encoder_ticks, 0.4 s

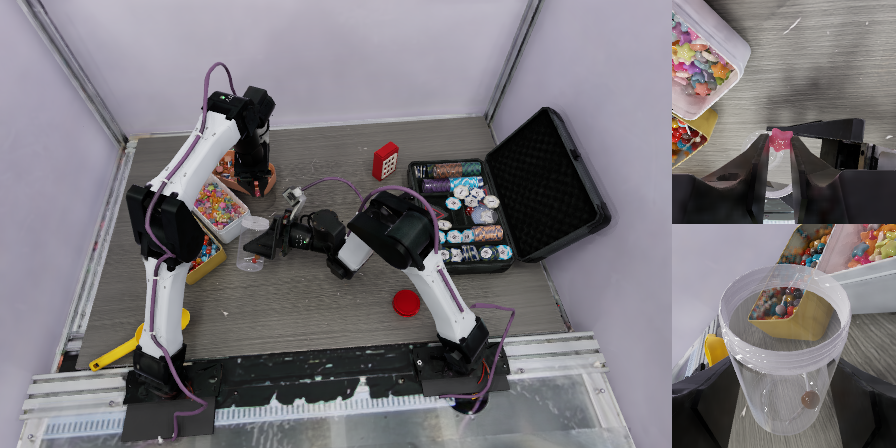R joints 45 130 54 77 -27 44, 294 134 80, 30 95 2, 69 -20 -70, 64. L joints -26 130 132 -83 -5 -23, 393 117 152, 18 1 -98, -4 -100 -2, 17. Camera -194 -40 894, 54 -2 -84, -7 -100 -2
2559,3525,2658,2924,1735,2552,64,1749,3523,3555,1099,1989,1784,17

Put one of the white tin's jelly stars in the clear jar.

2559,3525,2658,2924,1735,2552,22,1750,3514,3451,1052,2054,1803,0
